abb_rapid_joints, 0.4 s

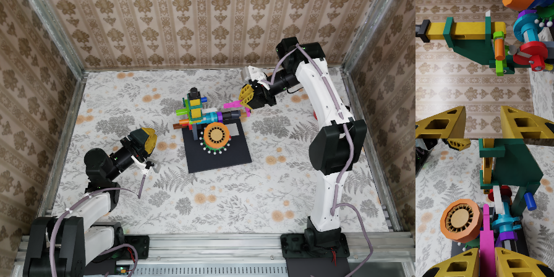R joints 9 119 122 -87 -56 -84, 373 -91 261, -10 82 -56, 99 14 3, 11. L joints -4 64 11 55 44 89, 291 184 207, 71 -71 2, 1 -2 -100, 26. Camera -161 0 965, 50 2 -87, 0 -100 -2
T_ROB_R: MoveAbsJ [8.8,118.7,122.4,-86.8,-55.8,-84.2], vmax, fine, tool0;
T_ROB_R: g_MoveTo 11.2;
T_ROB_L: MoveAbsJ [-3.9,63.5,10.7,55.2,44.0,89.1], vmax, fine, tool0;
T_ROB_L: g_MoveTo 26.2;

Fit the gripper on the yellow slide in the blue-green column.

T_ROB_R: MoveAbsJ [13.3,123.2,126.7,-82.9,-60.3,-78.1], vmax, fine, tool0;
T_ROB_R: g_MoveTo 0.0;
T_ROB_L: g_MoveTo 26.1;
